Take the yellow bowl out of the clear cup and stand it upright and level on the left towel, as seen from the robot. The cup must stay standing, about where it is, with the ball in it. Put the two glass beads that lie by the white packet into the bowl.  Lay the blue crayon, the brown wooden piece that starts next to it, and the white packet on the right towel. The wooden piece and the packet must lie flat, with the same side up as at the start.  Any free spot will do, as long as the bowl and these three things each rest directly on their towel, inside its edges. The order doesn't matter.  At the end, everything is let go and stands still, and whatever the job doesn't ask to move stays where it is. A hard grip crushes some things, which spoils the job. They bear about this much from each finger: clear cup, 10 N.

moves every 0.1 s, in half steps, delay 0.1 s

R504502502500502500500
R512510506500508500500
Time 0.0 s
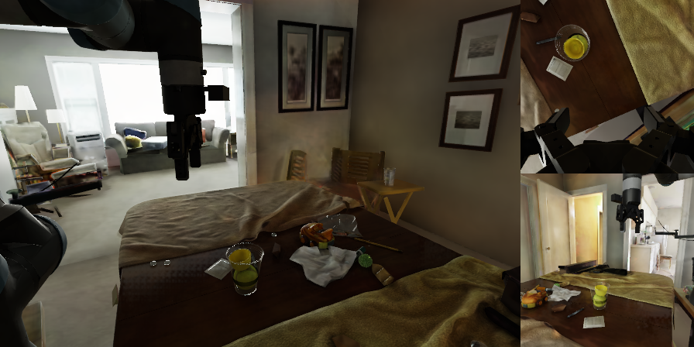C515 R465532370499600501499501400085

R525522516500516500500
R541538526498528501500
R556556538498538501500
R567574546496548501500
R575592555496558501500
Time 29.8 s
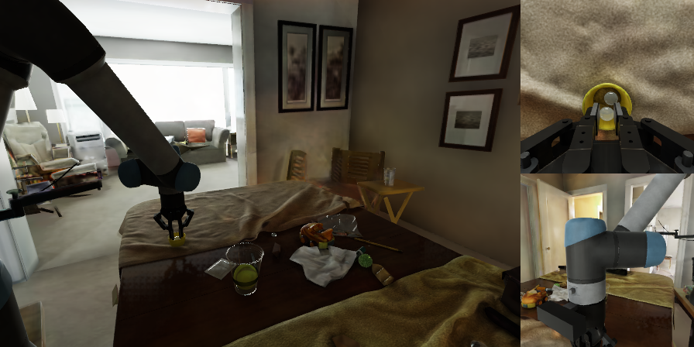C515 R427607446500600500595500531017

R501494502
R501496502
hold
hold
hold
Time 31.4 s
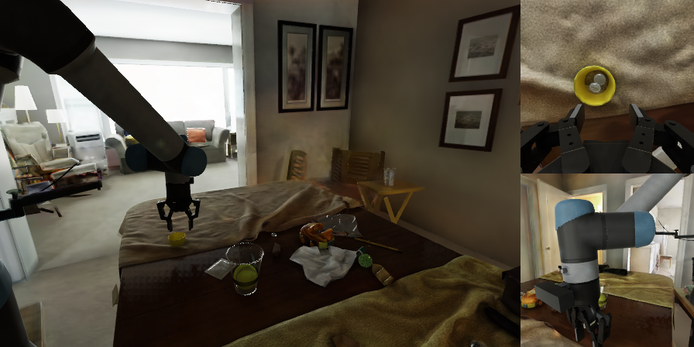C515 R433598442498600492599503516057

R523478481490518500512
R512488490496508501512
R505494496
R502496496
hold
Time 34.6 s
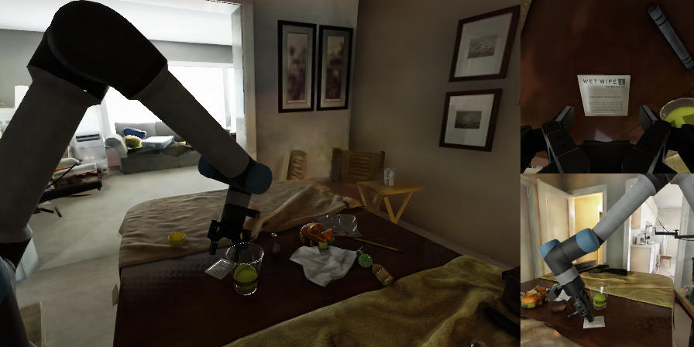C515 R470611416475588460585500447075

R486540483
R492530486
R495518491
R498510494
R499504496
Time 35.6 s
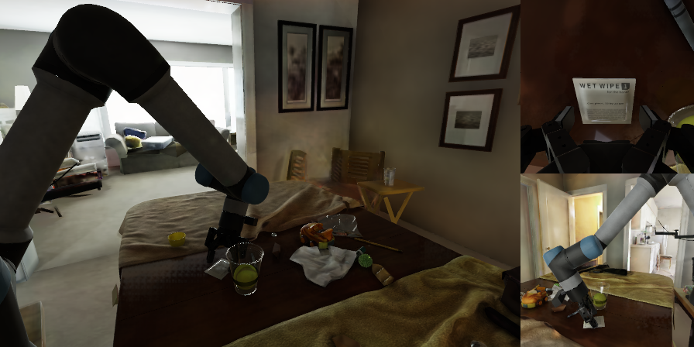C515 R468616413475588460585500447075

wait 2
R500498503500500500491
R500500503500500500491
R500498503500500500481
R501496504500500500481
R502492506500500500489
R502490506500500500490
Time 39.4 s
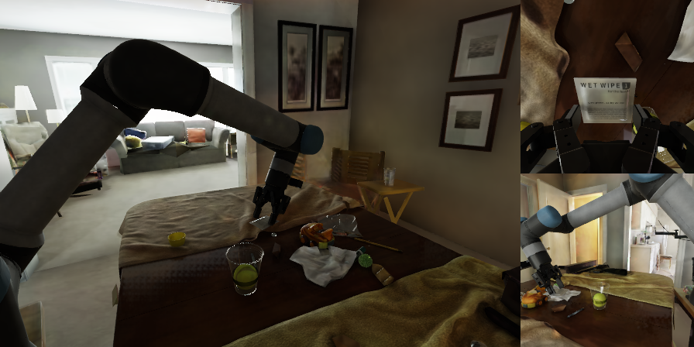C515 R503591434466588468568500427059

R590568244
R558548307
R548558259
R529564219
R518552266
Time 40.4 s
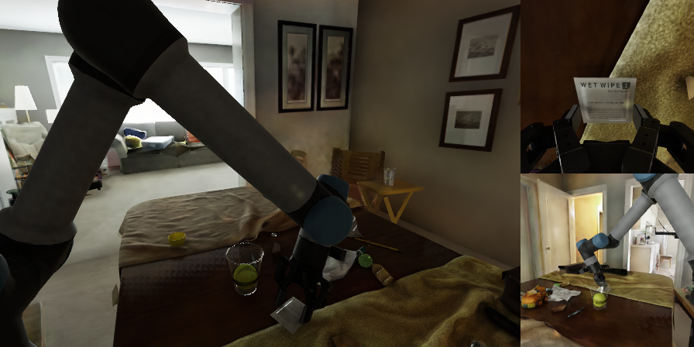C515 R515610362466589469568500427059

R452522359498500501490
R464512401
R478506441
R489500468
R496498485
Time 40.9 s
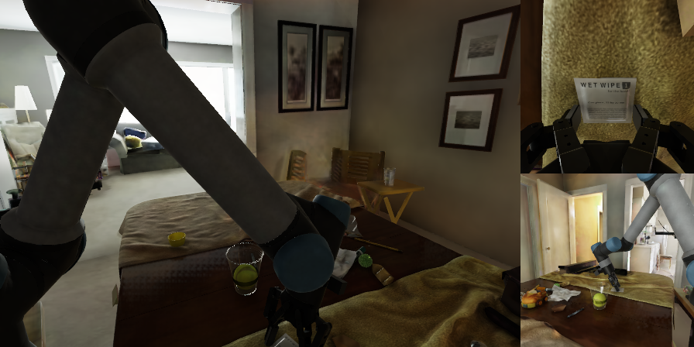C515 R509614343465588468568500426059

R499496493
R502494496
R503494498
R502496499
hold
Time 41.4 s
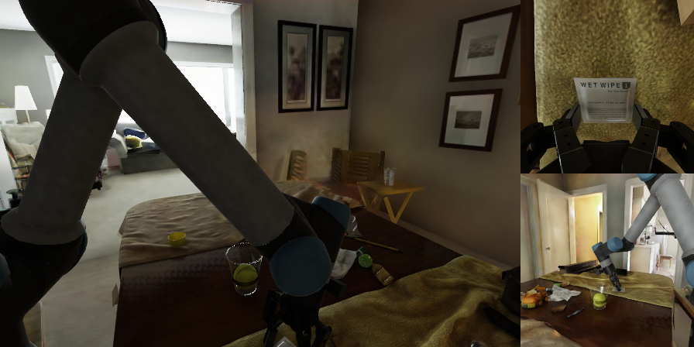C515 R508614341465588468568500427059

hold
hold
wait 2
R500500500500500500514
R500500500500500500514
R504490505500500500514
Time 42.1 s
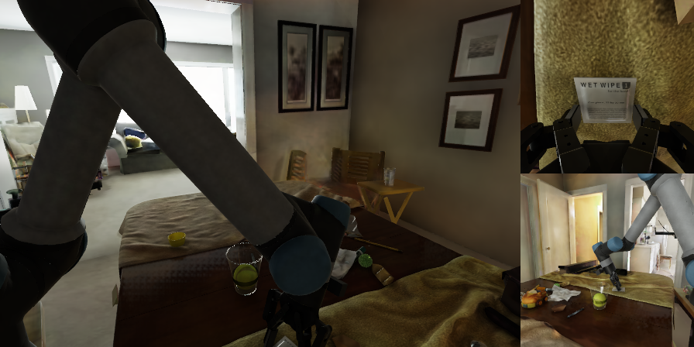C515 R508613341465588468568500427059

R507480509500500500514
R513454546507486497460
R519430582515470496460
R524412614521456494460
R526400635525448493460
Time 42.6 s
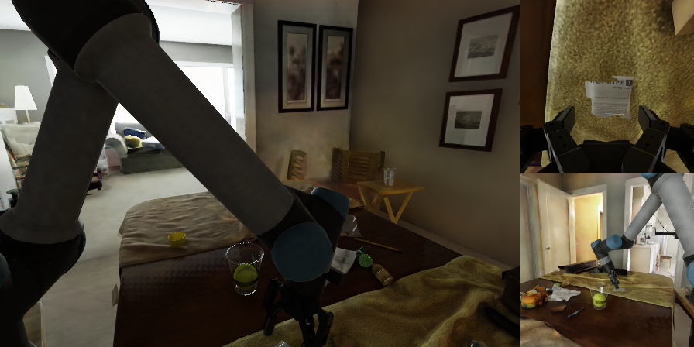C515 R510609345468589468571501430066

R526394648527442492464
R518418616522456493479
R518416619522454493490
R519414623523452494490
R521404635525448493500
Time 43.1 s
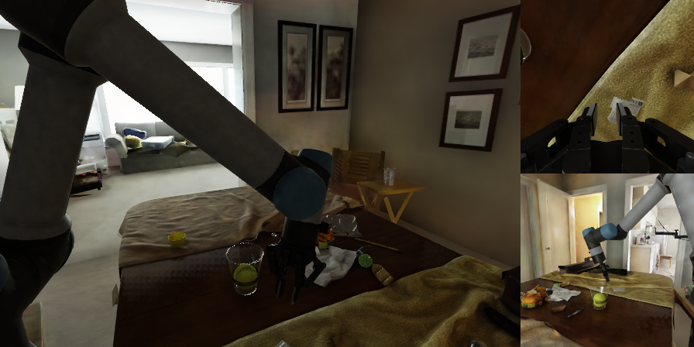C515 R513596364479594473587505451023

R524396645527444492500
R518418616521456494500
R518416619522454493500
R519414623522452493500
R521404635525448493500
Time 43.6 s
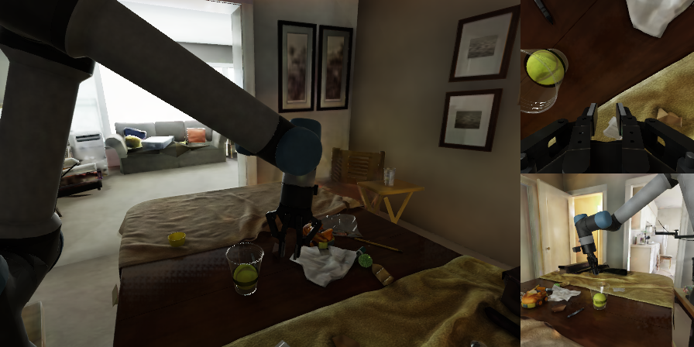C515 R516583383488597480597506475023

R517422607521458494500
R511444578515470496500
R506466546509482498500
R502482524504492499500
R500490513
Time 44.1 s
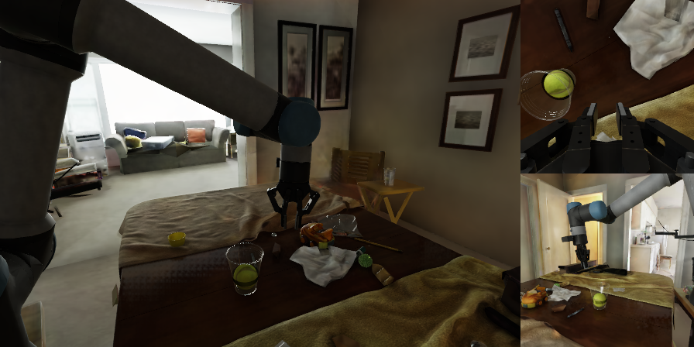C515 R519573397494599488600505495023

R501494507
R501496504
hold
hold
hold
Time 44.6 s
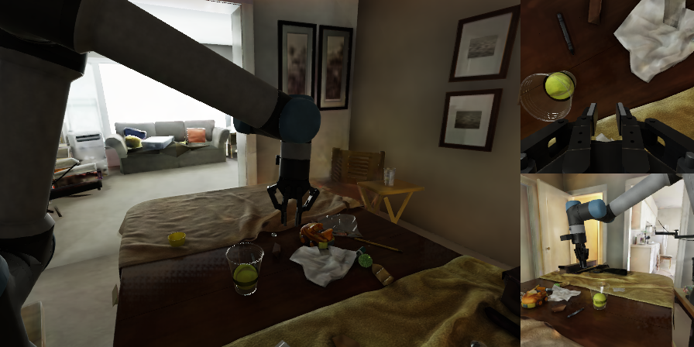C515 R519572399495599488600505496023

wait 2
R495512507502498499500
R483542527504492499500
R462582556507484497500
R438626586510476497500
R411662607515470496500
R389680614516466495500
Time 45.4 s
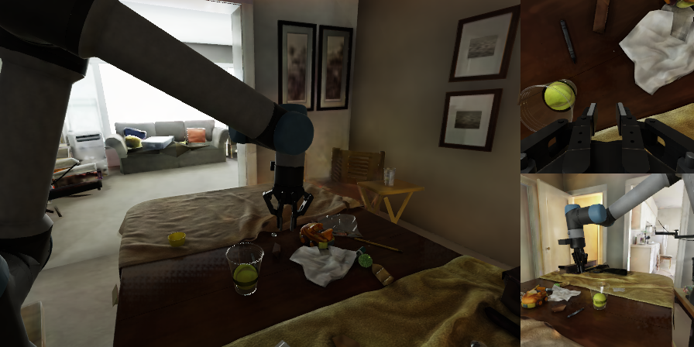C515 R515579404497600491600504502023

R374680608516464495500
R374662593515466496500
R396626568512474498500
R425586544507482499500
R453552525504490499500
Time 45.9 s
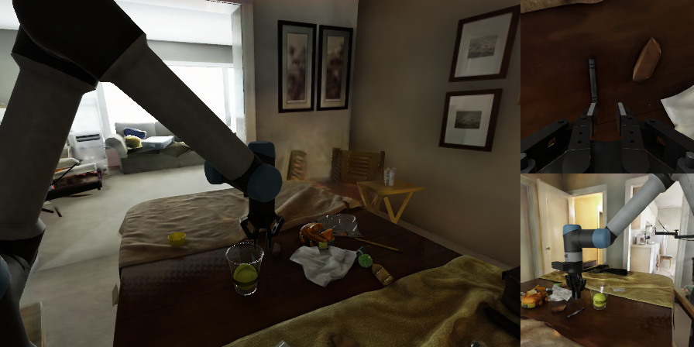C515 R499603420500600499598500518023

R473530511503494500500
R485518504
R493512501
R494510499
R496508498
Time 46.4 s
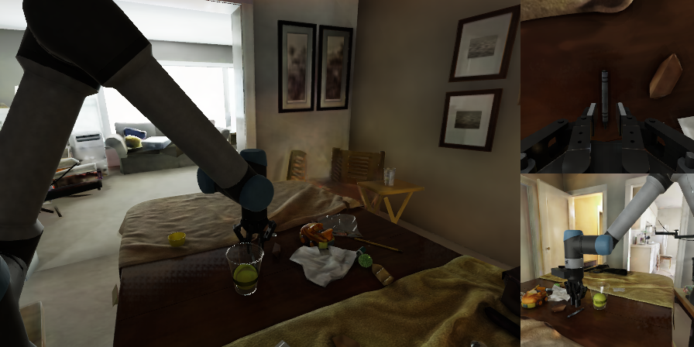C515 R495607422500600500598499522023

R499504498
hold
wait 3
R500512500
R501538502
R501552502
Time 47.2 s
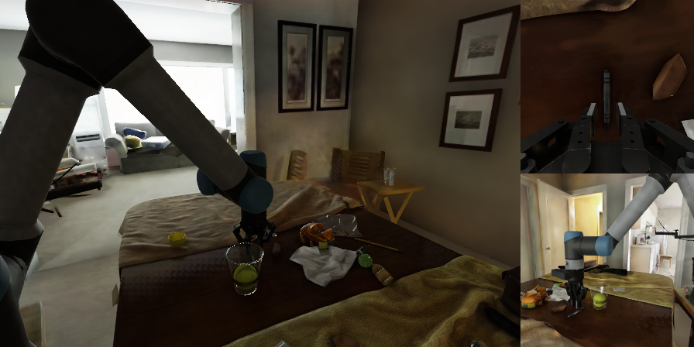C515 R494609422500600500598500522023

R501548502
R500534500
R500520500
R500510500
R500504500
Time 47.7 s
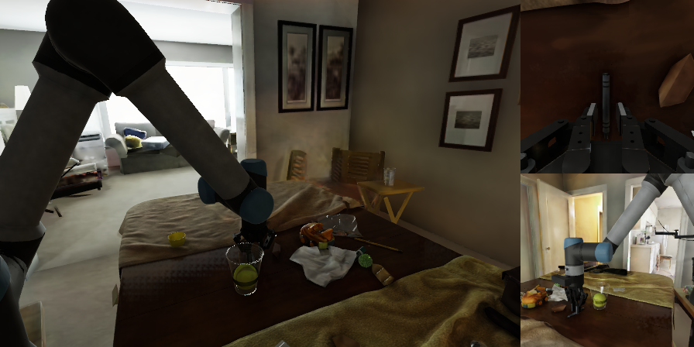C515 R495614422500600500598500522023

hold
hold
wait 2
R500500500500500500477
R500500500500500500477
R500500500500500500477
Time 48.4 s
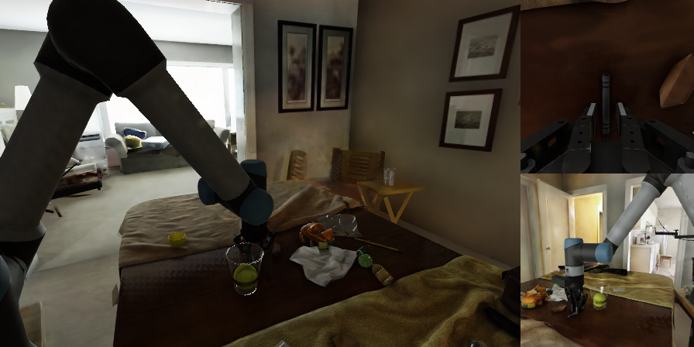C515 R495615422500600500598500522023

hold
R500486500500500500491
R500472500500500500493
R530448483500494500493
R563428467500486500493
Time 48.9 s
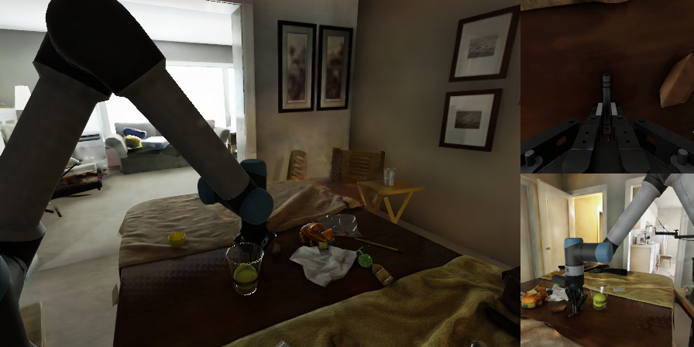C515 R494614422500600500598500522007

R593412453500480500493
R615404442500474500493
R625398436500472500493
R631396434500470500493
R601418447500478497493
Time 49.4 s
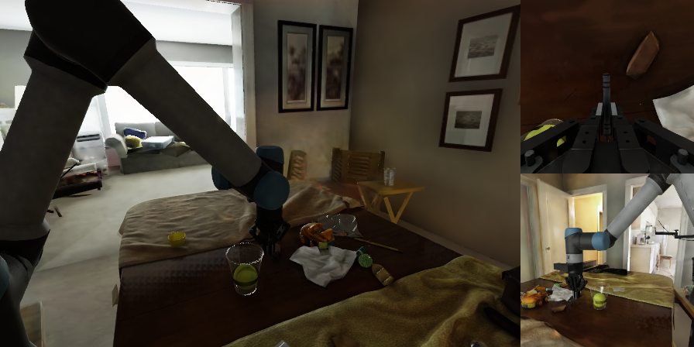C515 R507603415499600500595501532007

R571442464500484497493
R542462479500492497493
R522478490
R513484494
R507488497
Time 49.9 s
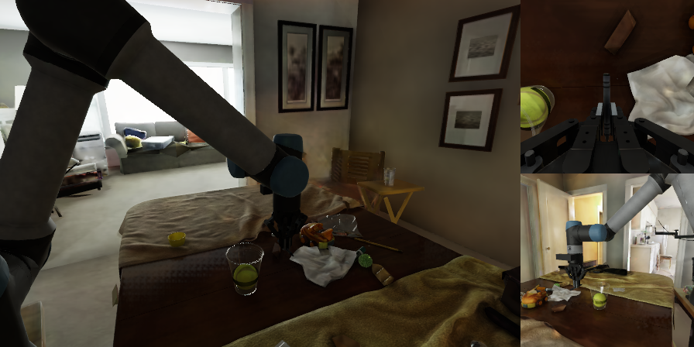C515 R517595410500600500592500539007

R506490498
R503494500
hold
hold
hold
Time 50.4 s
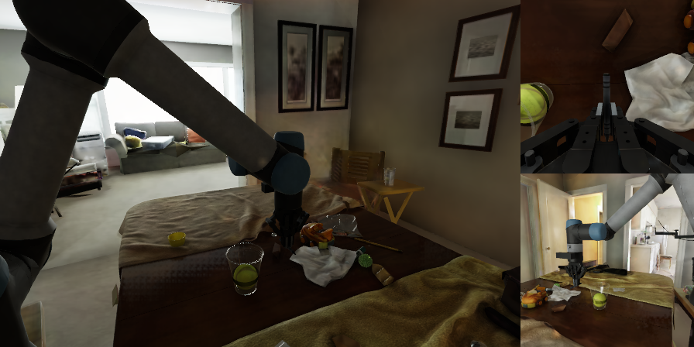C515 R518594410500600500592500539007

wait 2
R518510481
R566532432500496500493
R625560359500492500493
R675590280500490500493
R651580305501490502493
R656592265501490502493
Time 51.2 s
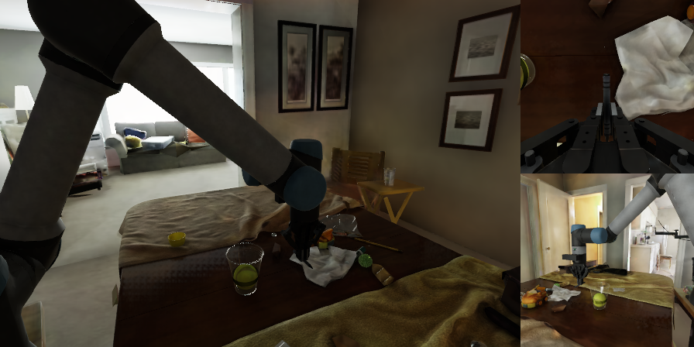C515 R530599396501600500591500541007

R608570324501492502493
R603574308500492500493
R581564333500494500493
R558550374
R535534416
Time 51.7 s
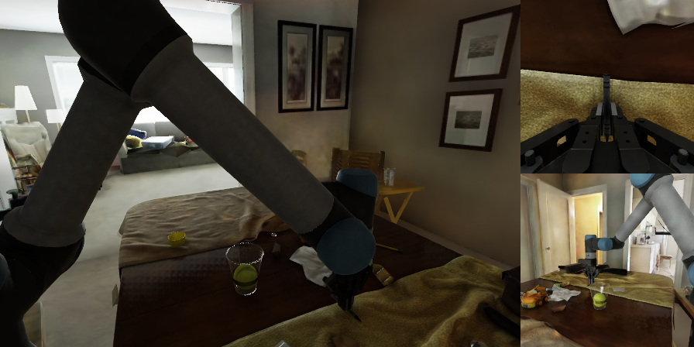C515 R548610367500600500589500545007

R518522452
R508514475
R504510489
R501508494
R500506497
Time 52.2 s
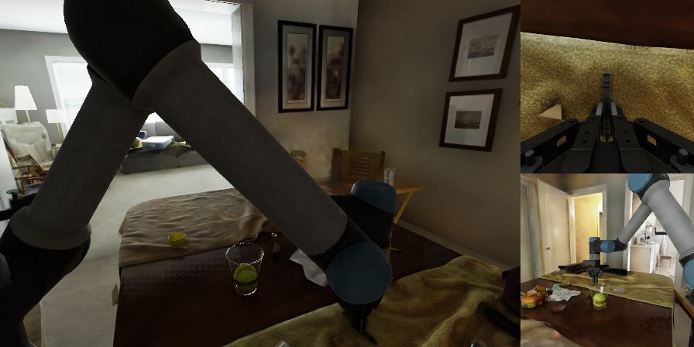C515 R552613359501600500589499546007

hold
hold
hold
hold
hold
R500498503500500500514
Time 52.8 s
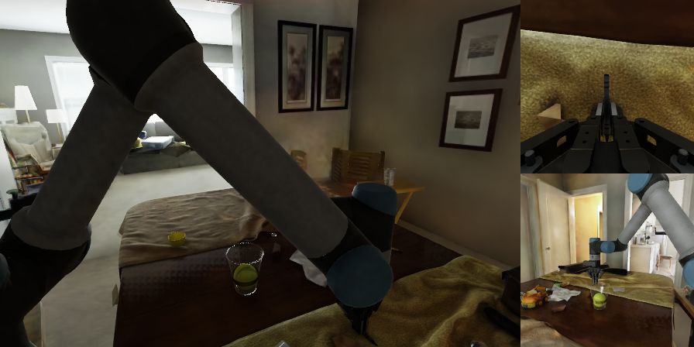C515 R552613359500600500589500546007

R500498503500500500513
R501484502500500500513
R500470500500500500513
R486450527500516500521
R472434555500532500517
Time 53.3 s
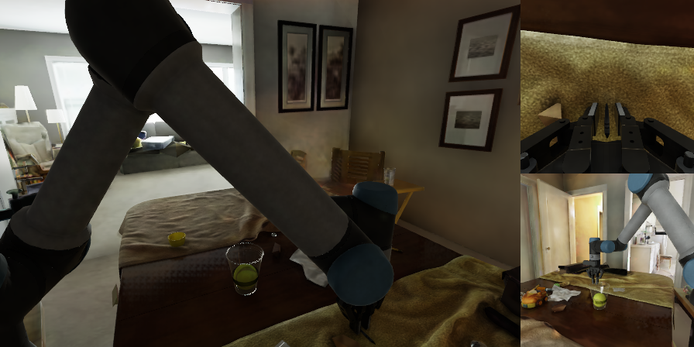C515 R552612359500600500589500546020

R473444552500532500517
R478458543500526500516
R486474527500516500500
R493484513500508500500
R495490507
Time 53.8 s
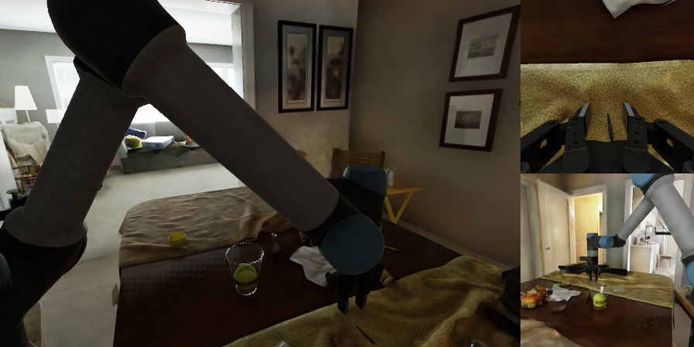C515 R549606365500600500594500534037

R497494502
hold
hold
hold
hold
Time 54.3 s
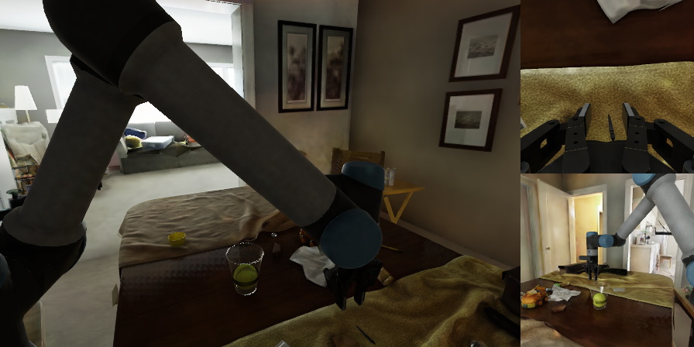C515 R548604366500600500595500532037

hold
hold
hold
R499502506
R496502524500506500500
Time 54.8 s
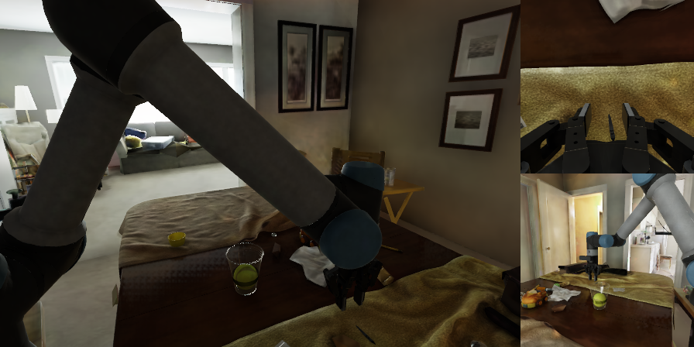C515 R548604366500600500594500533037

R487502554500512500500
R477502590500520500500
R465502626500526500500
R450502658500532500500
R434502683500538500500
R419504700498542501500
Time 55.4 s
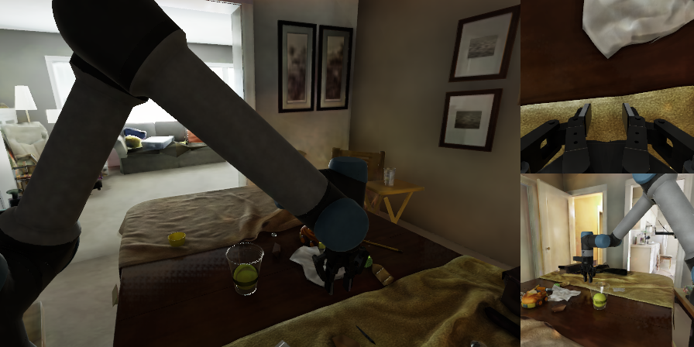C515 R544604380500600500597500523037

R404504710498546501500
R392504711498546501500
R384504708500546500500
R380504696500544500500
R381504677500540500500
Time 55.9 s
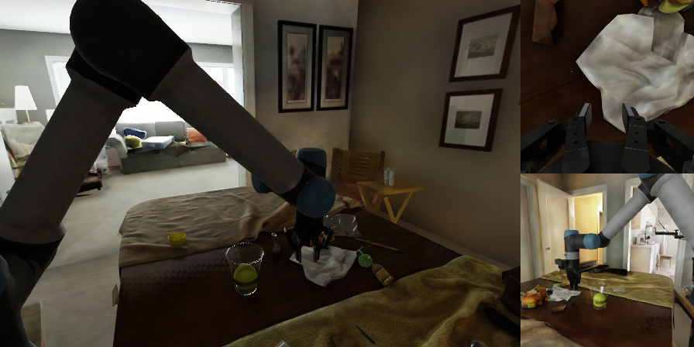C515 R530604410500600500600500501037

R389504653500536500500
R403504626501530502500
R427504591501522502500
R451502560498514501500
R472502535498508501500
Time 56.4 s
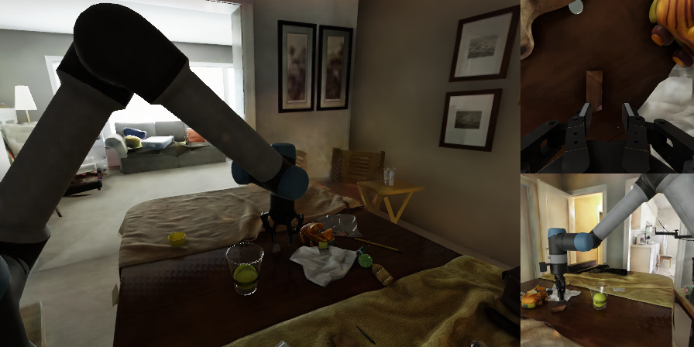C515 R515605432500600500599500483037

R485502520
R493502511
R495504507
R495504504
R497504502
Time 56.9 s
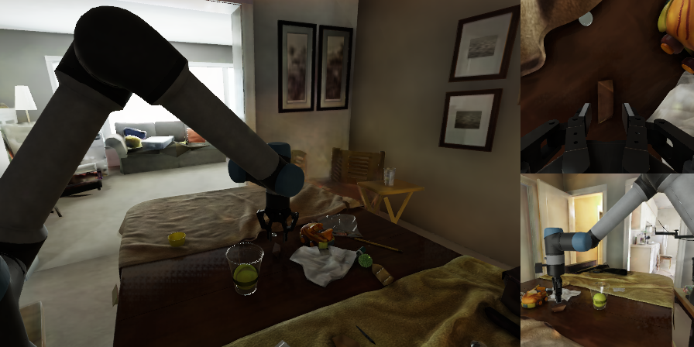C515 R513605435500600500598500481037

hold
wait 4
R502518499
R502554499
R502574499
R500566497
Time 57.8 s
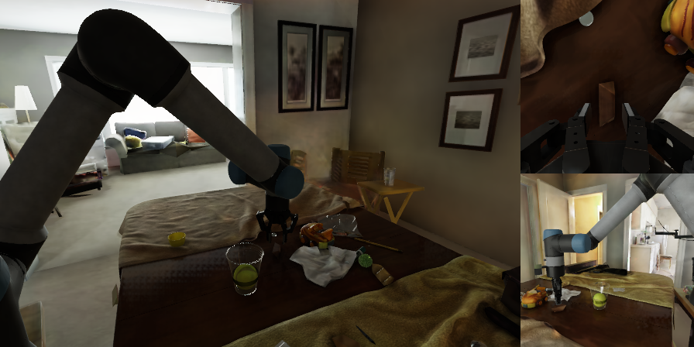C515 R513607435500600499598500481037

R500548497
R500528497
R500516497
R500508497
R500506497
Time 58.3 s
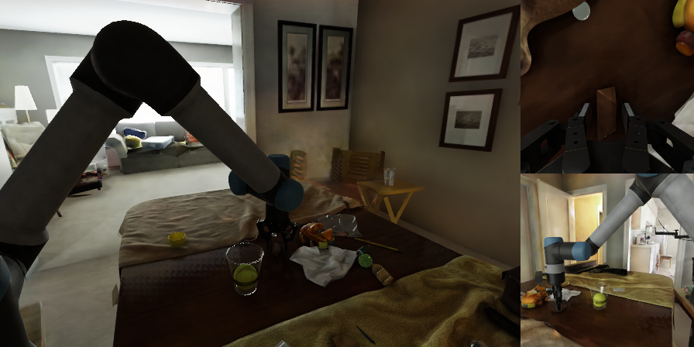C515 R513614435500600500598500481037

R500502497
hold
hold
hold
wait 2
R500498500500502500463
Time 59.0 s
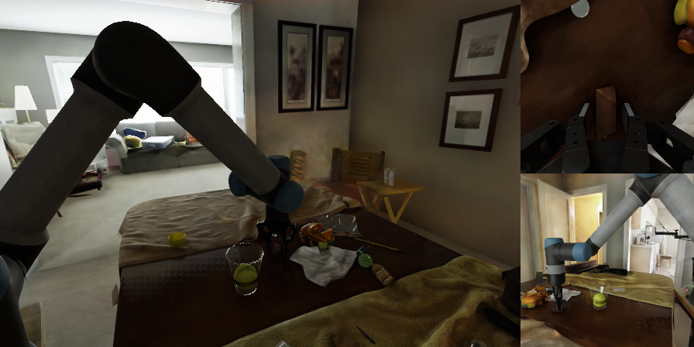C515 R513615435500600499598500481037

R501498502500502500463
R500498500500502500463
hold
R500484500502500499478
R500470500502500499480
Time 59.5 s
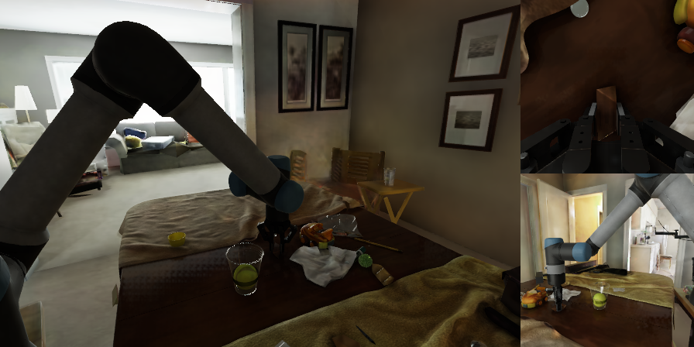C515 R513615435500600499598500480020

R522448473502516499480
R543430445500532500480
R563416419500548500490
R577408400500558500490
R582404391500564500490
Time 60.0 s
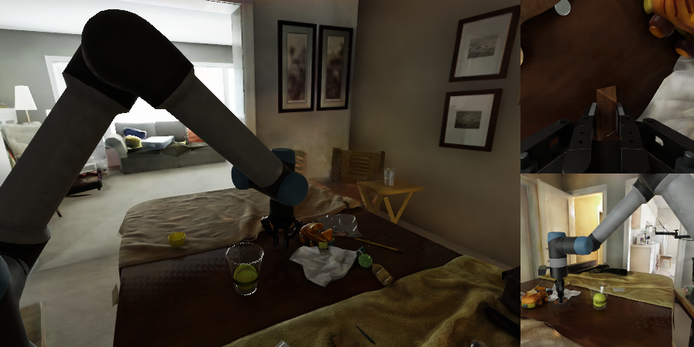C515 R517607430500600500595500469020

R587400387500566500490
R567422414500550500490
R547446440502534499490
R527466466502520499490
R515482483502510499490
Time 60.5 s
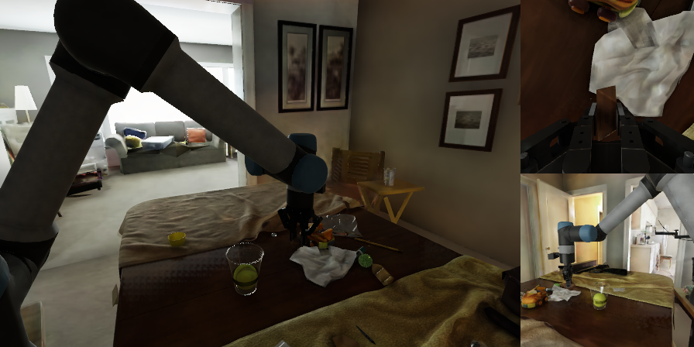C515 R527595415500600499583500444020

R508488494
R503492498
R503494500
hold
hold
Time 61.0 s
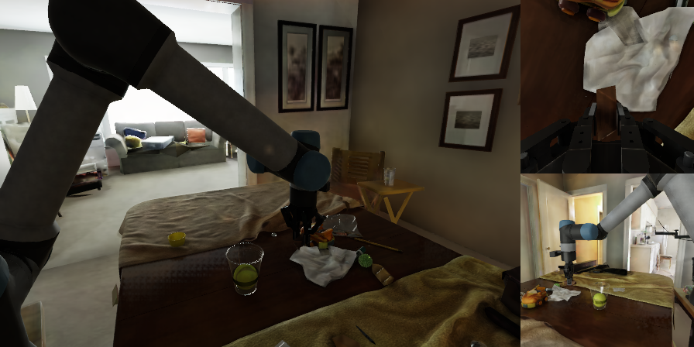C515 R529594414500600500581500441020

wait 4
R522514480500508500490
R577540423500528500490
R641578344500554500490
R632574354500552500490
R662598296500568500490
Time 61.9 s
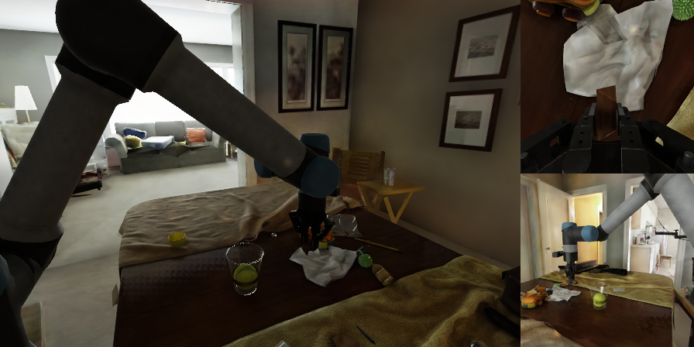C515 R537597406500600500575500433020

R620576340498552501490
R625588310498560501490
R603578328498552501490
R576562368500540500490
R548544410500526500490
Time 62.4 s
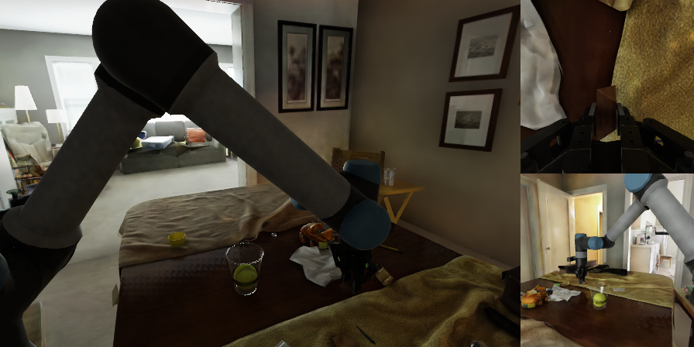C515 R556608380500600500552500414020

R526528449500514500490
R512516473500508500490
R504512486
R502508493
R500508497
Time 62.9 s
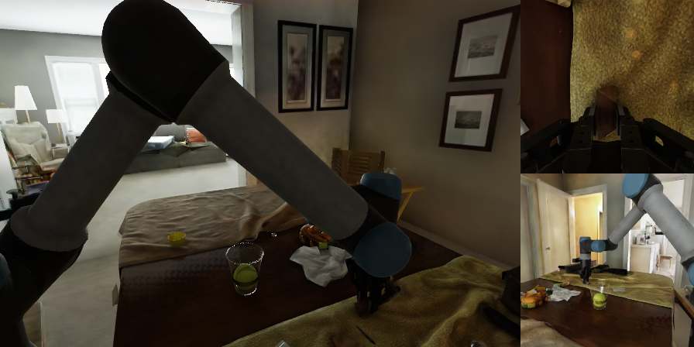C515 R561612372501600500544500410020

R499506498
R498504501
hold
hold
hold
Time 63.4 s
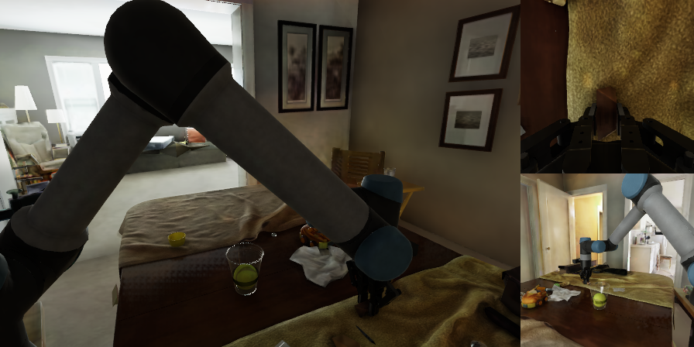C515 R561613371500600500544500410020

hold
R498498501500500500514
R498498501500500500514
R500470500500500500514
R500442500500500500514
R500404500500500500540
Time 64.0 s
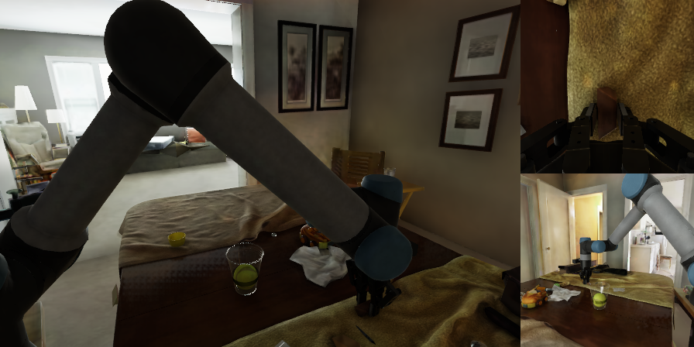C515 R561612371500600500544500410030

R503372500500500500540
R503354500500500500540
R503346500500500500540
R503380500500500500537
R502414499500500500522
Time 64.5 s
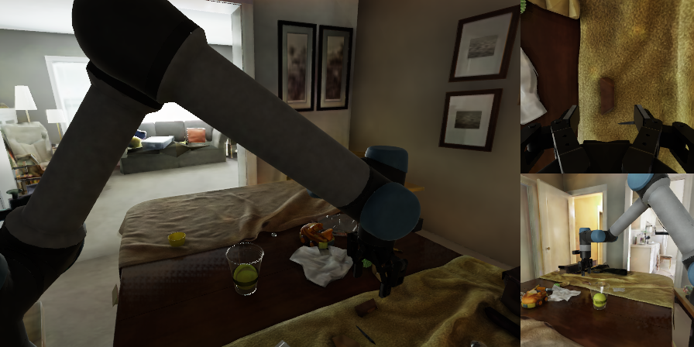C515 R561596371499600500544500410068

R502448499502500499511
R502470499500500497511
R503482500
R503488500
R503492500
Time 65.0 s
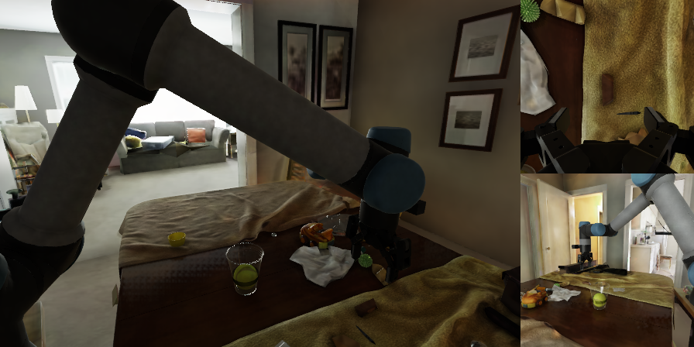C515 R561588371499600500544500410085

R502494499
hold
hold
hold
hold
